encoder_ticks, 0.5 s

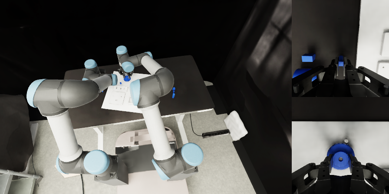R joints -163 -40 64 -113 -90 30, 704 112 41, -1 0 -100, -21 -98 0, 31. L joints -186 -62 105 -133 -90 6, 600 318 34, 0 0 -100, -22 -98 0, 9. Camera -170 -14 1076, 53 -2 -85, -7 -100 -2
199,1592,2779,757,1027,2387,31,-73,1348,3238,534,1020,2118,9

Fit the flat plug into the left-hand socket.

199,1592,2782,752,1027,2387,44,-73,1348,3238,534,1020,2118,0
